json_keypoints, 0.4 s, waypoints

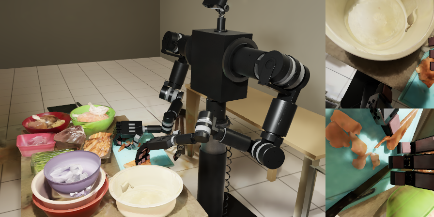R 501 -362 21, 71 28 -64, 43 -90 9, 20, tips -25 93 157, -26 126 154, -40 130 116, -37 149 91. L 421 115 132, -55 -63 -54, -80 22 56, 117, tips -35 -91 163, 57 -215 209, 53 -241 184, 46 -262 153. Base. Camera 1072 1351 926, -42 -84 -34, -89 45 0
{"right": {"points": [415.3, -394.7, 98.0, 492.5, -343.8, 19.0, 509.6, -379.5, 22.7], "thumb": [-24.6, 93.4, 156.8], "index": [-25.8, 125.7, 154.0], "middle": [-40.1, 129.7, 116.1], "ring": [-37.3, 148.7, 91.1]}, "left": {"points": [487.5, 190.4, 196.8, 366.1, 130.0, 169.9, 475.9, 99.5, 93.4], "thumb": [-34.7, -91.1, 163.4], "index": [56.5, -214.9, 208.8], "middle": [52.5, -241.4, 183.5], "ring": [46.3, -261.5, 153.5]}, "base": [0.0, 0.0, 0.000]}

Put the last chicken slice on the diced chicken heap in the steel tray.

{"right": {"points": [418.4, -391.8, 125.3, 495.6, -341.3, 46.1, 512.5, -376.4, 49.9], "thumb": [-25.4, 92.9, 157.5], "middle": [-40.0, 130.1, 116.4], "ring": [-37.3, 148.8, 91.1]}, "left": {"points": [487.4, 190.5, 196.8, 366.0, 130.0, 169.9, 476.0, 99.6, 93.3], "thumb": [-34.3, -91.1, 163.9], "index": [56.8, -214.9, 208.8], "middle": [53.2, -241.1, 183.2], "ring": [47.0, -261.8, 153.6]}, "base": [0.0, 0.0, 0.001]}
